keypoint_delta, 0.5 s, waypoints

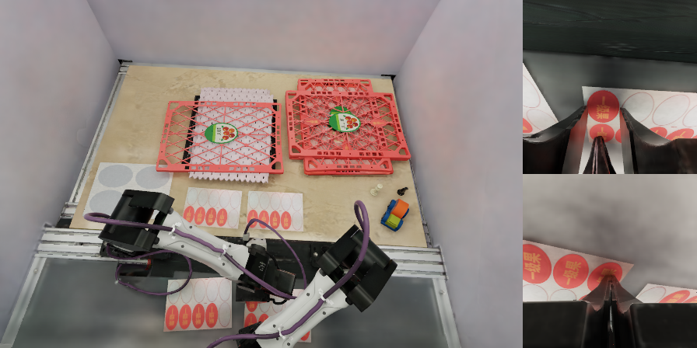R -9 845 -25, -3 100 -2, -94 -4 -34, 0. L -5 847 58, -1 100 -1, 100 1 1, 34. Camera 867, 2 89 46, 100 -2 0

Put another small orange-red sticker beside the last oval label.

R503514502506499504506501504 L498512501485501501499499503
